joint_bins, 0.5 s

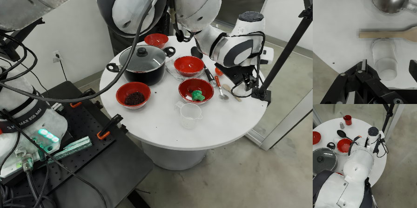R joints -32 70 9 -67 -15 155 8, 735 -350 62, 28 -13 -95, 43 90 0, 68. Camera 61 -467 594, 45 47 -75, 69 -72 -4

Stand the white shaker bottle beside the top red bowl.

129 133 128 135 128 126 127 197
